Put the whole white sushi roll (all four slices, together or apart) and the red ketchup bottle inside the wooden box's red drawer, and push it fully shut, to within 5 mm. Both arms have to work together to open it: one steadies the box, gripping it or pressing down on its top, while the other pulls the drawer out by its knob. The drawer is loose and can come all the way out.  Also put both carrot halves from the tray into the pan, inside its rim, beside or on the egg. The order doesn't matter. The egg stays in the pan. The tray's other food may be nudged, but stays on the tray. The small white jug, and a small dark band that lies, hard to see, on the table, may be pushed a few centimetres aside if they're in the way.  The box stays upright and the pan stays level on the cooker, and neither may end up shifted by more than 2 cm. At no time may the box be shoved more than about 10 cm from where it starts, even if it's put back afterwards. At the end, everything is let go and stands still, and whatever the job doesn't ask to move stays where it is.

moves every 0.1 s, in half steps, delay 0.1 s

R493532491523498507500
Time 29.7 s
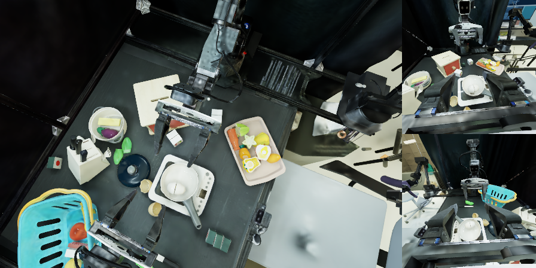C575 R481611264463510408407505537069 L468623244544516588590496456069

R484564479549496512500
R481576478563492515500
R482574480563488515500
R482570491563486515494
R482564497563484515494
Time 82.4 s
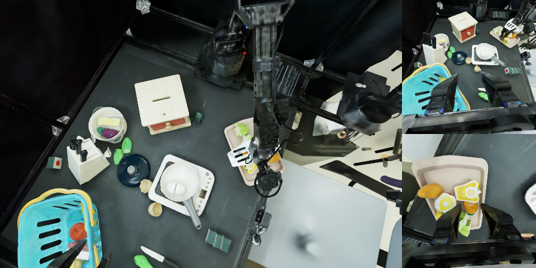C575 R535670277500600500405500468047 L441623220521561577597500474052

R500502500500502500469
R500502500500500500481
R500500500500500500484
R500500500500500500485
R500500500500500500485
R500462500
R500424500
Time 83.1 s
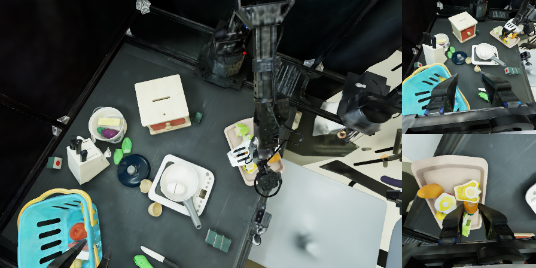C575 R535670277500600501405500469032 L441623220521561577597500474052

R472392483497510501490
R444380468494522500490
R399412455494538500490
R366444447494550500490
R350464443494556500490
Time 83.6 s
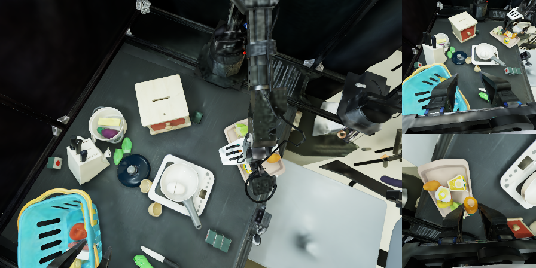C575 R525654275499600502402500481032 L441623220521561577597500474052

R350474445496556500490
R352478446498556499490
R352478446497554501490
R365478451496550500490
R380478456496544500490
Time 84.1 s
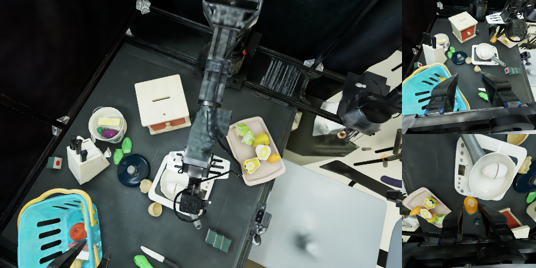C575 R493651264500600502403499522032 L441623220521561577597500474052

R410480466496532500490
R431480474496522500490
R462482481496512500490
R479484488496506500490
R488486491
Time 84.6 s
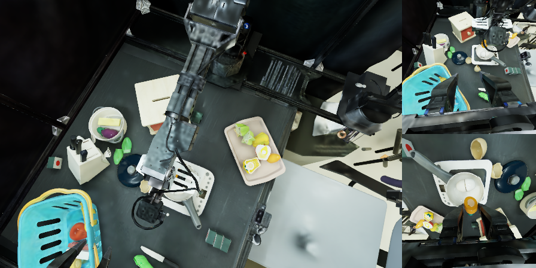C575 R479650260501600502408500540032 L441623220521561577597500474052

R489486494
R489486494
R488484493
R489486496
R494490498
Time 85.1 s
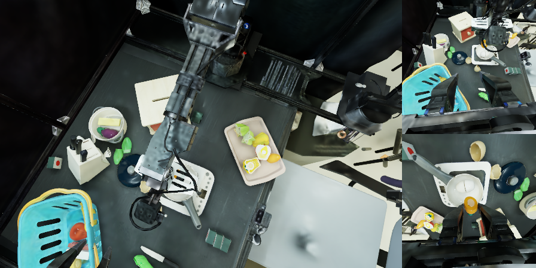C575 R478649259500600501409500541032 L441623220521561577597500474052

R499494497
R501496498
R499496497
R501496498
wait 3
R501534503
R500570504
R503580508
R503576510
